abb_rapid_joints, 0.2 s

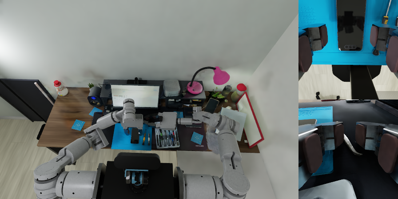R joints -19 80 107 38 -113 -69 38, 574 9 23, 15 94 -30, 98 -18 -5, 31. L joints -138 -105 150 -94 -43 124 -82, 429 88 72, 0 0 -100, -3 -100 0, 89. Camera -104 -39 1334, 57 1 -82, 3 -100 1
T_ROB_R: MoveAbsJ [-19.1,79.9,107.1,37.7,-112.7,-68.6,38.2], vmax, fine, tool0;
T_ROB_R: g_MoveTo 31.1;
T_ROB_L: MoveAbsJ [-137.7,-105.0,150.4,-94.1,-42.7,124.0,-82.5], vmax, fine, tool0;
T_ROB_L: g_MoveTo 89.4;

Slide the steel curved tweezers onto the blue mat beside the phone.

T_ROB_R: MoveAbsJ [-19.4,80.0,107.1,37.3,-112.8,-68.6,38.3], vmax, fine, tool0;
T_ROB_R: g_MoveTo 32.3;
T_ROB_L: MoveAbsJ [-138.9,-105.0,149.4,-94.9,-43.9,125.4,-83.2], vmax, fine, tool0;
T_ROB_L: g_MoveTo 94.0;
